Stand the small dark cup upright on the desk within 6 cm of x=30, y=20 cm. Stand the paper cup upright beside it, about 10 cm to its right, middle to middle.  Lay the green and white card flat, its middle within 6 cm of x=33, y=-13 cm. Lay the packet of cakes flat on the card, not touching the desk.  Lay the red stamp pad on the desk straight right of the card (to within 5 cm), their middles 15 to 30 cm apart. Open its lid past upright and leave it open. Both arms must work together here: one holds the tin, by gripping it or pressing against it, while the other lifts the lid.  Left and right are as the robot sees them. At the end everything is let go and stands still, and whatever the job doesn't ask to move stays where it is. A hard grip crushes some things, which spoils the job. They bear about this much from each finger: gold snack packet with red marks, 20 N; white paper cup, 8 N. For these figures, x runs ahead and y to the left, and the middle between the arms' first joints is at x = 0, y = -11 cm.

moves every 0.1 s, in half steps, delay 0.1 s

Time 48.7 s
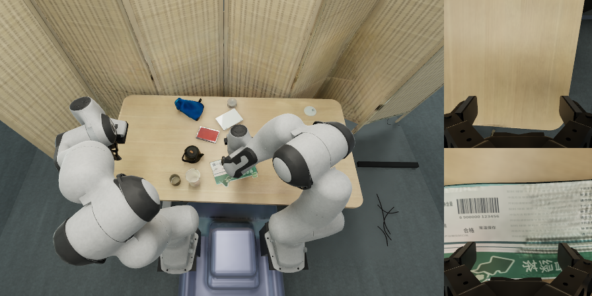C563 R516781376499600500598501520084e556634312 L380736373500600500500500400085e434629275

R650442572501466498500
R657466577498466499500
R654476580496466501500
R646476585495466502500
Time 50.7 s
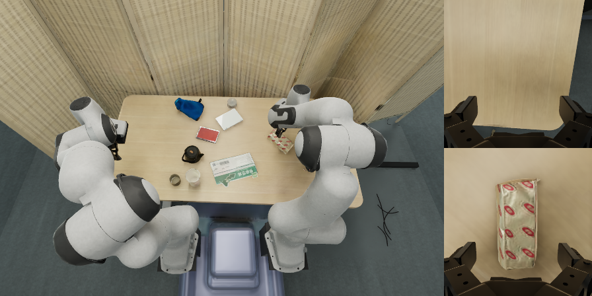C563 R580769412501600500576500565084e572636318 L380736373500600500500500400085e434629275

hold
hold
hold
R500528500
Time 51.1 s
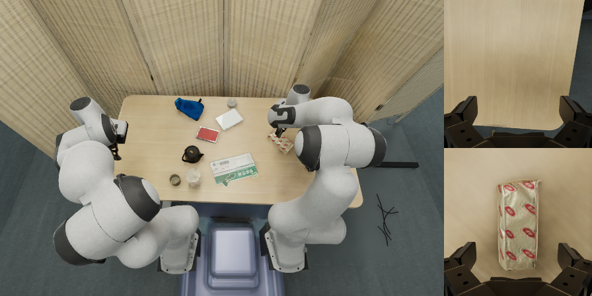C563 R580769412500600499576500565084e572636319 L380736373500600500500500400085e434629275

R502558501
R501564503
R502582505
R505586508
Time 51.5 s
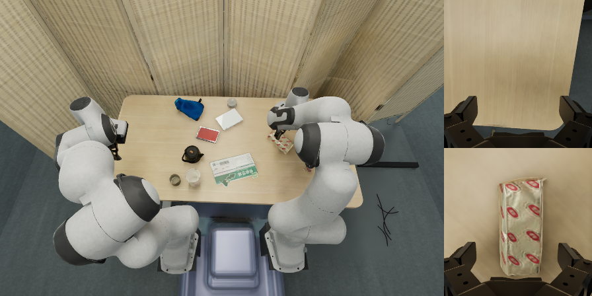C563 R579776411499600498576502565084e573638323 L380736373500600500500500400085e434629275

R507568509
R509562510
R510552512505500498500
R510546512506500496500
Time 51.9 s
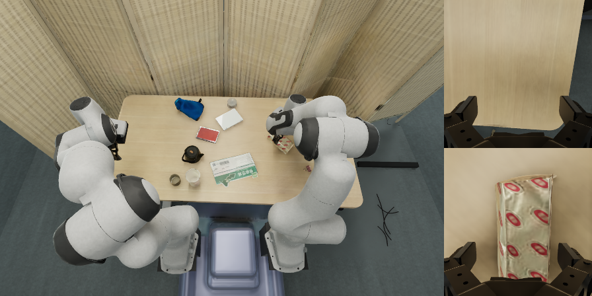C563 R579786411498600497576504565084e575642329 L380736373500600500500500400085e434629275

R509532512506500496500
R509528510506500496500
R509524510506500496500
R509524510506500496500
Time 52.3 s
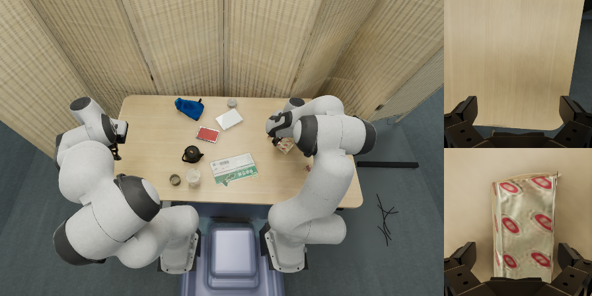C563 R579791411497600497576504565084e576645333 L380736373500600500500500400085e434629275

R509524510506500496500
R509518510506500496500
R509518510506500496500
R509518510507500494500
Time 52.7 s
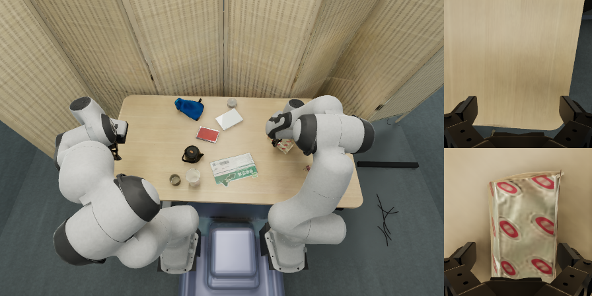C563 R579794411497600497576504565084e576646334 L380736373500600500500500400085e434629275

R507518509507500494500
R507514509506502496500
R505510508506502496500
R505504508506502496494
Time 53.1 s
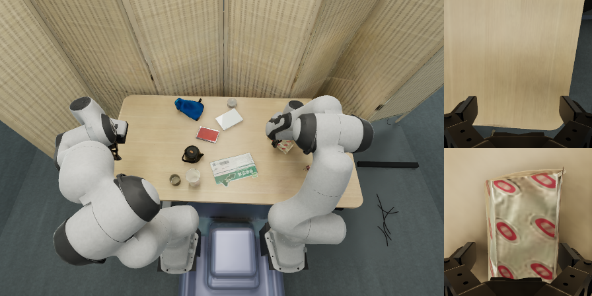C563 R579796411497600497576504565084e577648336 L380736373500600500500500400085e434629275

R505504508506502496494
R505502508506502496494
R505502508504502495500
R504502506504502495500
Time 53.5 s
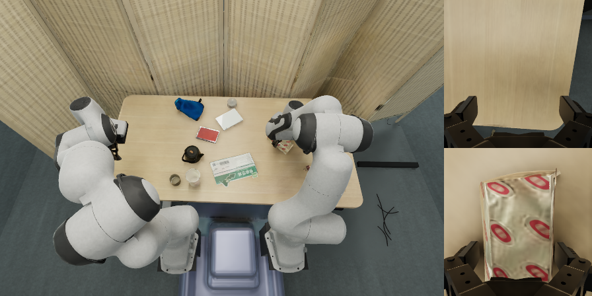C563 R579796412498600498576503565078e577648336 L380736373500600500500500400085e434629275

hold
hold
hold
hold
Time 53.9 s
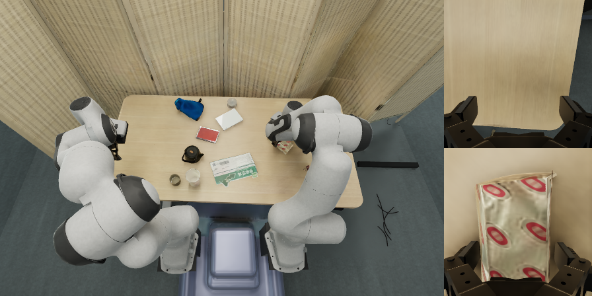C563 R580797412499600500576501565078e576648336 L380736373500600500500500400085e434629275

hold
R501500496
R501500496
R501500496
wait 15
R498498499500500500494
R498498499500500500494
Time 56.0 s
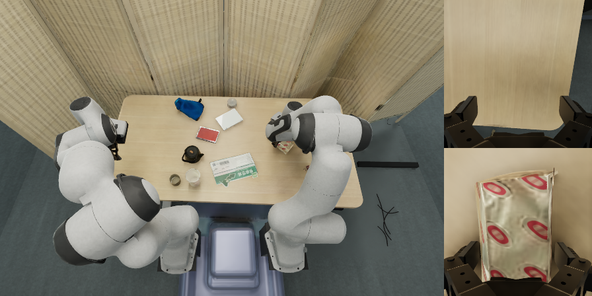C563 R580797412500600500576500565077e576648336 L380736373500600500500500400085e434629275

hold
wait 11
R500480500
R500460500
R501424498
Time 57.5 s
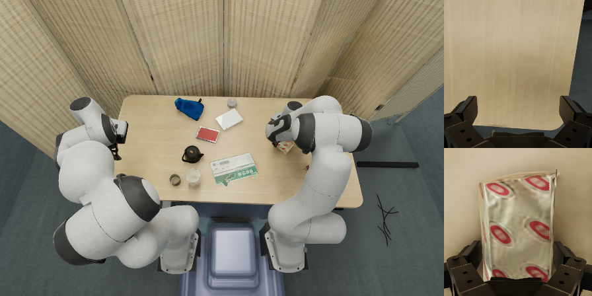C563 R580796412500600500576500565073e576647335 L380736373500600500500500400085e434629275

R501388498
R504400495
R503424492
R502458488
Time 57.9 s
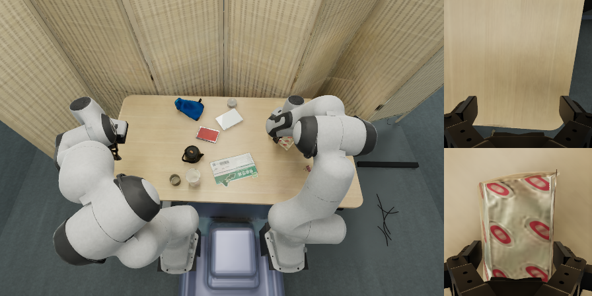C563 R580784414501600501576499565073e575643330 L380736373500600500500500400085e434629275

R500482487
R500492489
R500494494
R501490498
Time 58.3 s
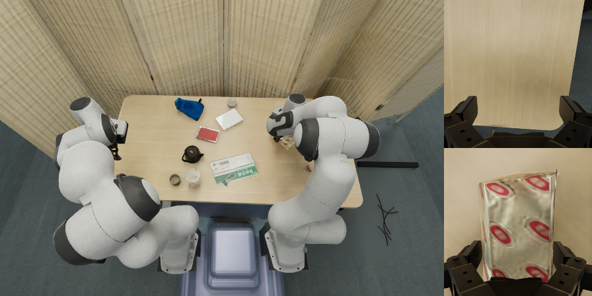C563 R580783412501600500576499565073e574641327 L380736373500600500500500400085e434629275

R502490501
R501490503
R501494503
hold
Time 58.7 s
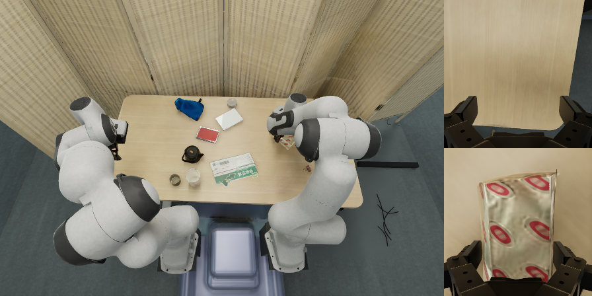C563 R580782412500600500577500564073e574641327 L380736373500600500500500400085e434629275

hold
hold
hold
R476502489500484500500
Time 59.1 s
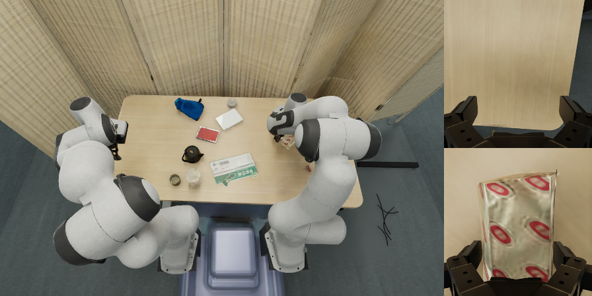C563 R580782412500600500576500565073e574641326 L380736373500600500500500400085e434629275

R453502477500466500500
R417502455500454500500
R391500437500446500500
R371496423503444499500
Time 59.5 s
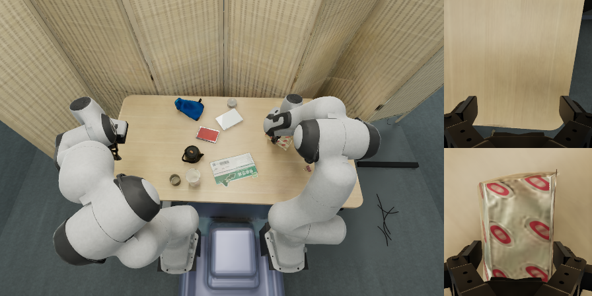C563 R572783409498600498565503576073e573640326 L380736373500600500500500400085e434629275

R361494415505442498500
R355494413508442496500
R354494410508442496500
R356494411508442496500
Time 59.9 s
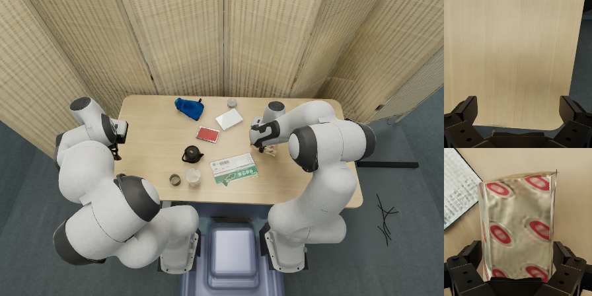C563 R547783395498600496538504593073e566637320 L380736373500600500500500400085e434629275

R357494414510442497500
R361496419510442497500
R364496423509442499500
R384500434508442501500
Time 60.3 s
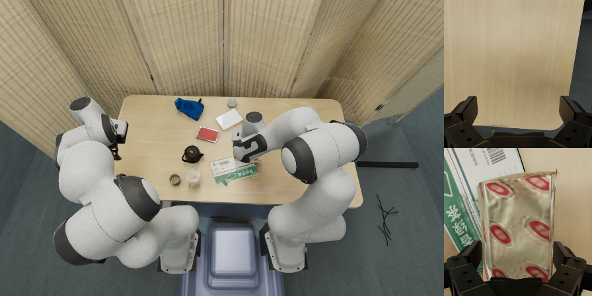C563 R524782382500600496509504600073e560635315 L380736373500600500500500400085e434629275

R400504447508442501500
R438528467508458501500
R466552483506474500500
R484568496506486502500
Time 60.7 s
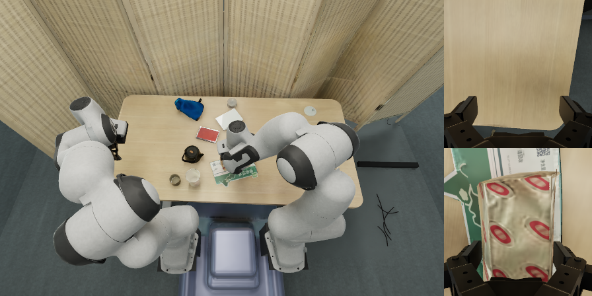C563 R511783374502600499484502599073e556635315 L380736373500600500500500400085e434629275

R491578501
R490572503
R486560503501504504500
R483540506501504504500
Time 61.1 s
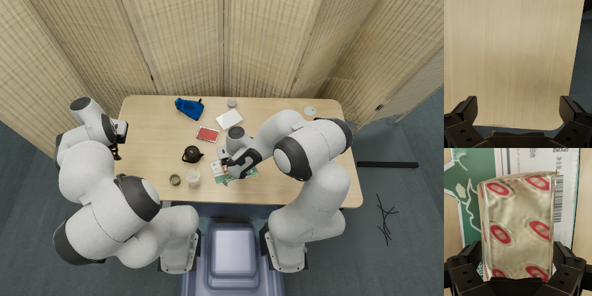C563 R513790374502600499481502598073e556637320 L380736373500600500500500400085e434629275

R479526510502504505500
R481516512505504504500
R483512511505504504500
R484512509505504504512
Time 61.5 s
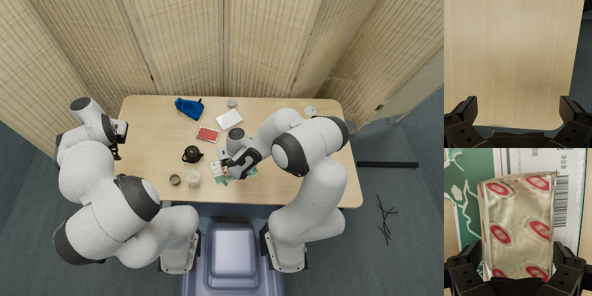C563 R512793374501600498481502598073e555639324 L380736373500600500500500400085e434629275

R484512509503504503512
R487512506503502503510
R490512503
R496508501
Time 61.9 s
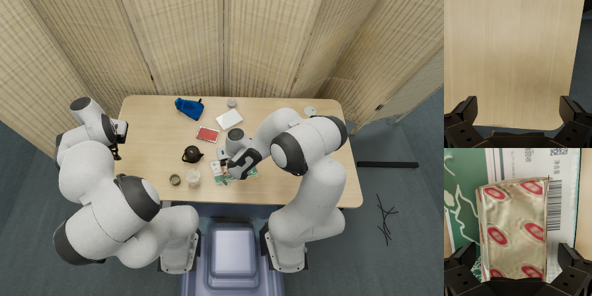C563 R510794375500600500482500598085e555640325 L380736373500600500500500400085e434629275

R500504500
hold
hold
hold
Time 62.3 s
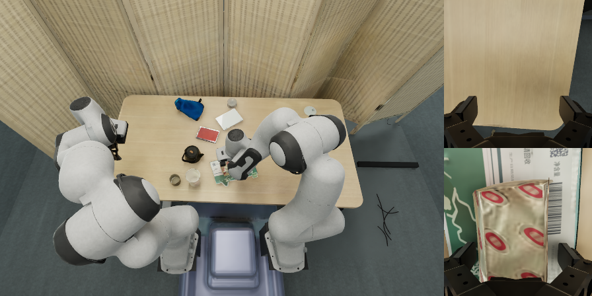C563 R510795375499600500482500598085e555640325 L380736373500600500500500400085e434629275

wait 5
R502478494
R504456489
R505422487
R513396483
R514382490499500496500
R511378498500500494500
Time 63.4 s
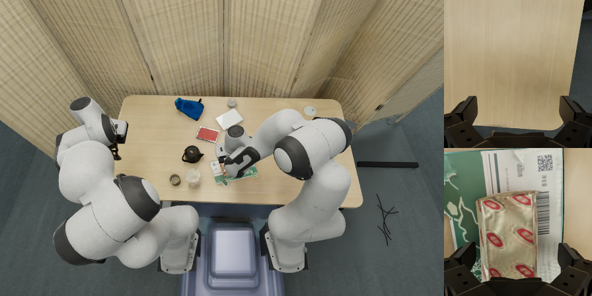C563 R507784376497600500484499599085e556636317 L380736373500600500500500400085e434629275

R485414535503510492500
R457452572505522491500
R427488605504532495500
R406516628501538496500
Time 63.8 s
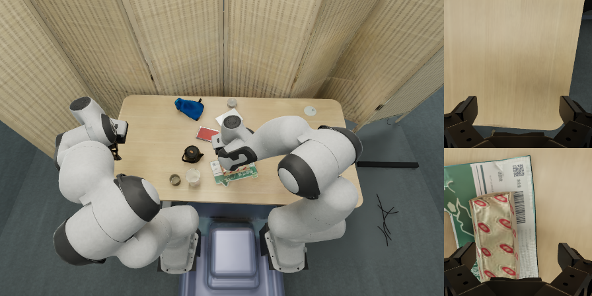C563 R504770385501600508492492599085e555634311 L380736373500600500500500400085e434629275

R393536640498542499500
R389546647498544499500
R390548649500544500500
R391544647503542499500
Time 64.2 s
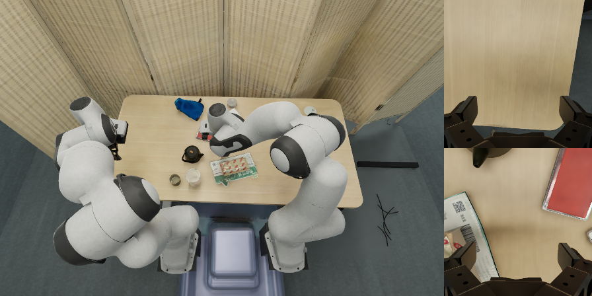C563 R491772402501599511510489599085e553640324 L380736373500600500500500400085e434629275

R404538629505542498500
R416530612505542498500
R443522573503530497500
R467514543499518496500
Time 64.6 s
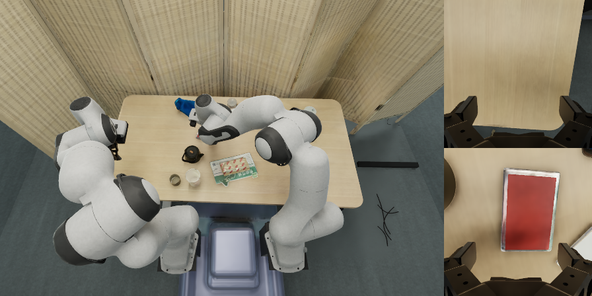C563 R478776422503599514531486594085e545652338 L380736373500600500500500400085e434629275

R484508520499510496500
R495504509498506495500
R497500503
hold
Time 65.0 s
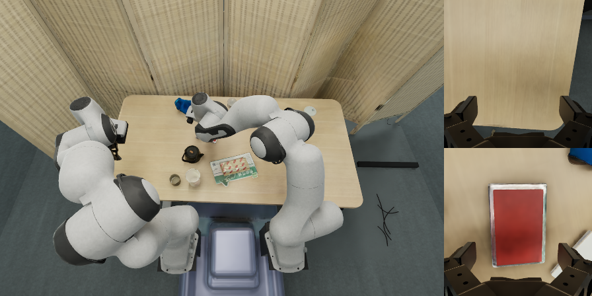C563 R476777424504599514535485593084e543656341 L380736373500600500500500400085e434629275

R494500500
R494502498
R498504499
hold
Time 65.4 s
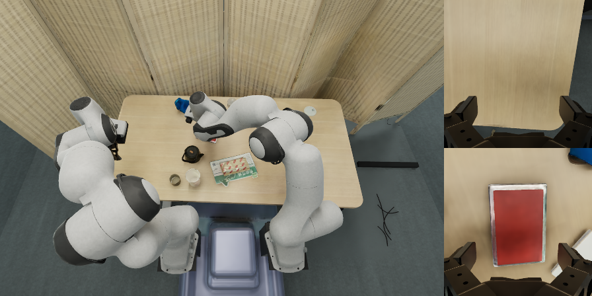C563 R475777424505599514535485593084e542656341 L380736373500600500500500400085e434629275

hold
hold
hold
hold
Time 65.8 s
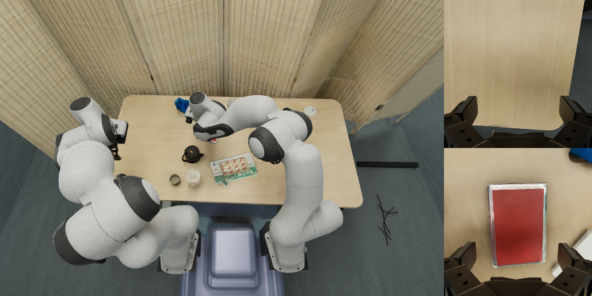C563 R476778424506599513535486592084e542657341 L380736373500600500500500400085e434629275

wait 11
R497524501499498502500
R494544504499496502500
R494550504
R492558510501494503500
R491558514503494503500
R491552518504496501500
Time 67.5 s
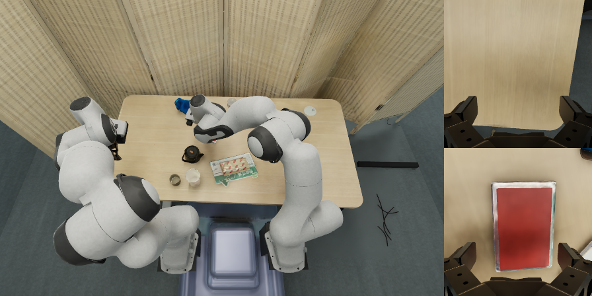C563 R476784423506599512534487593084e541659343 L380736373500600500500500400085e434629275

R491542518
R489536519
R489530519
R489530517
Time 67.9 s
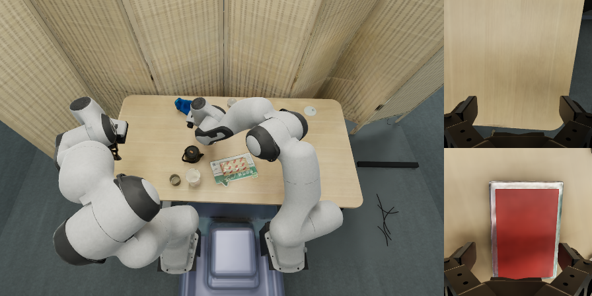C563 R476789424506599512533487594084e541662345 L380736373500600500500500400085e434629275

R491526518
R492528516
R493528519
R494526517
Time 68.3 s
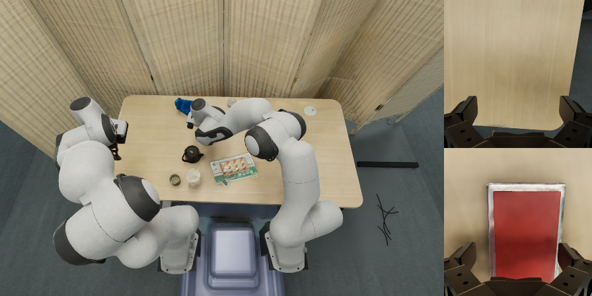C563 R476791424506599512532487594084e540664346 L380736373500600500500500400085e434629275

R492520516
R493516514
R493512514
R493510512
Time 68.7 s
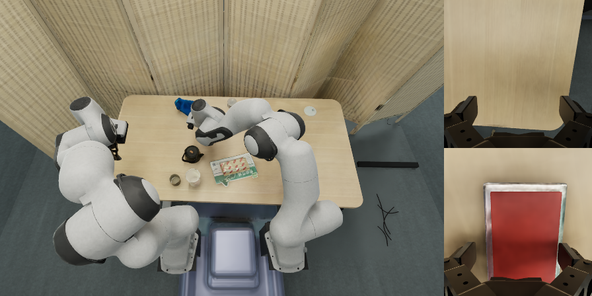C563 R476792425506599512532487594084e540665347 L380736373500600500500500400085e434629275

R493510512
R495510509
R495508507
R497504503
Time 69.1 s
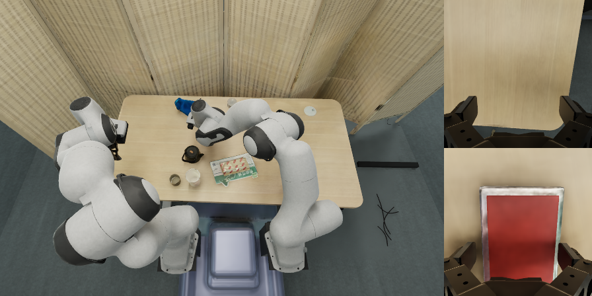C563 R475793426505599513532486594084e539666347 L380736373500600500500500400085e434629275

hold
hold
hold
R503498503
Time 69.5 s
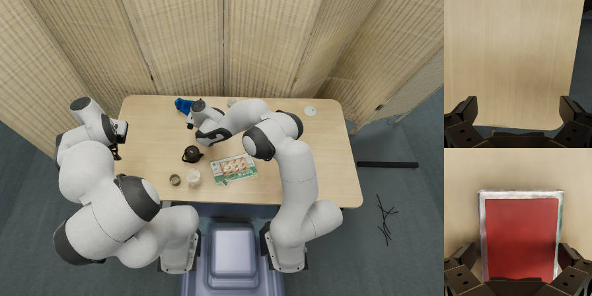C563 R474794427505599514533485593084e539667347 L380736373500600500500500400085e434629275

R504498506
R505500510
R506500513
R506504513495498502500
R505506510490498503500
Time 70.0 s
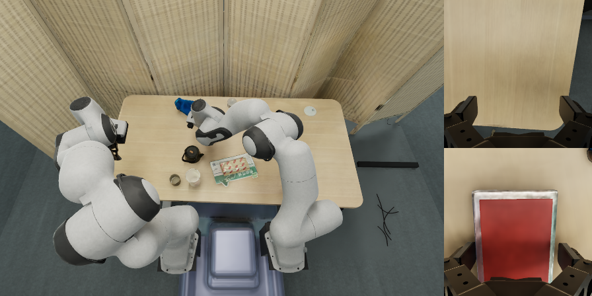C563 R475793428505599515533485593084e539667348 L380736373500600500500500400085e434629275

R505508508485496505500
R506508507481496506500
R506508502476496506500
R504508501476496506500
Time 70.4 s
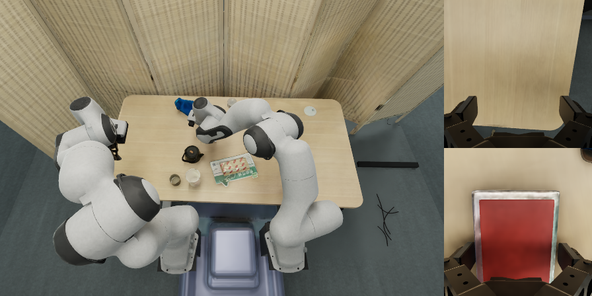C563 R476794430503599512534488593084e540669349 L380736373500600500500500400085e434629275

R500508500476496506500
R499510497478496507500
R498508495483496506500
R496506492486496503500
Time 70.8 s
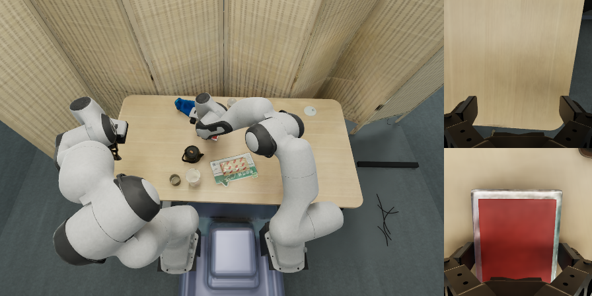C563 R477796432501600505534495594084e542672352 L380736373500600500500500400085e434629275

R495504490488494504500
R494498487489494502500
R494498487490494503500
R497498486490496503500
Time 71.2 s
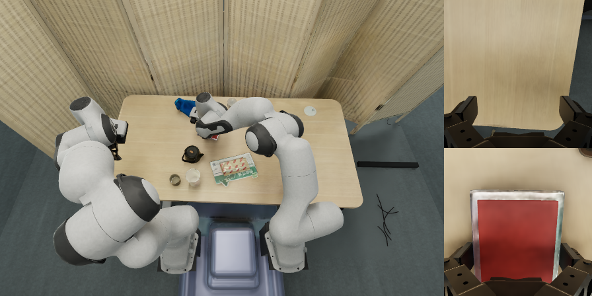C563 R477796432501600504534496594085e542673353 L380736373500600500500500400085e434629275

R498498489490496503500
R498498493493498502500
hold
hold
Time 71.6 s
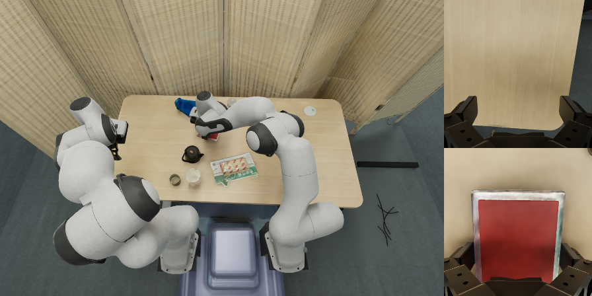C563 R476796431500600499533501595085e543674353 L380736373500600500500500400085e434629275

hold
hold
hold
R500500500500500500483
R502500501500500500483
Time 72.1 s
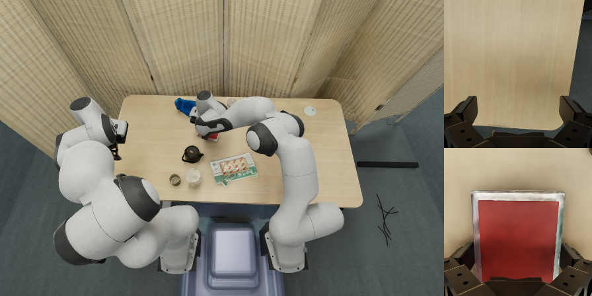C563 R476796431500600499532501595083e543674353 L380736373500600500500500400085e434629275

R502500501500500500485
R502500501500500500485
R502500501500500500485
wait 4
R502484501
R502466501
R503438499
R503410499
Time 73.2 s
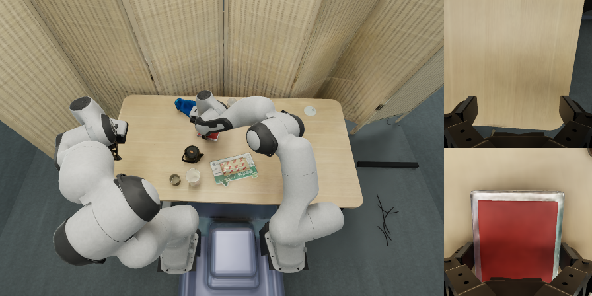C563 R476795431499600498533502595083e544673353 L380736373500600500500500400085e434629275

R503384497
R504368495
R505398491
R509434488
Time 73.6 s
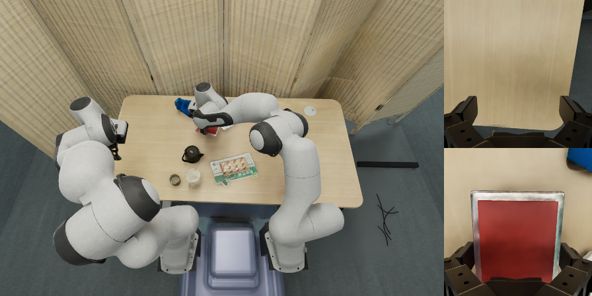C563 R475780433498600499533502594083e545668350 L380736373500600500500500400085e434629275

R509470486
R510492484
R510498484
R507496486
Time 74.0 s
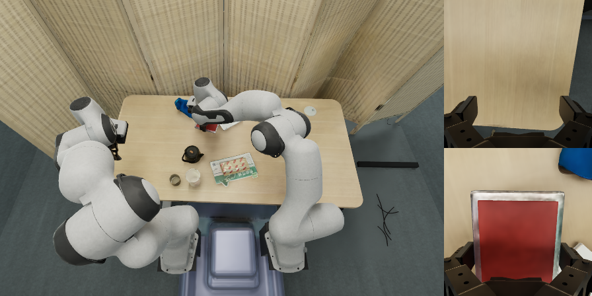C563 R475777432499600499533502595083e545665349 L380736373500600500500500400085e434629275

R506492489
R505490493
R504488495
R501492498
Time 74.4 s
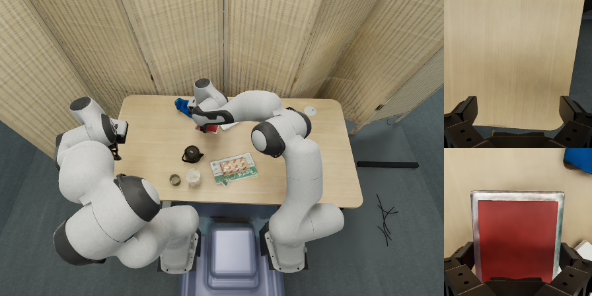C563 R476776431500600498532502595083e546664348 L380736373500600500500500400085e434629275

R500496500
hold
R497504501
R497504503
